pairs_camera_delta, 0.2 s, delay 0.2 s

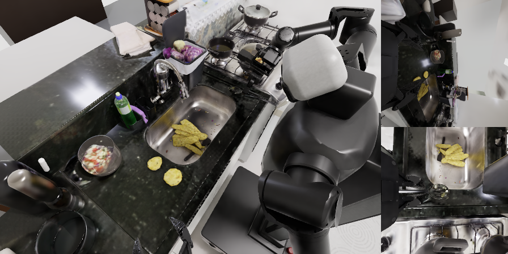R 299 -192 1075, -19 46 87, 55 -68 48, 15. L -104 273 539, -51 -51 70, 85 -44 30, 92. Camera 822, -1 -58 -81

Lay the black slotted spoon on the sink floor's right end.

R: position x=-1 y=-7 z=-5 rotation rx=+0.5 ry=-0.2 rz=+0.2 grip=-15
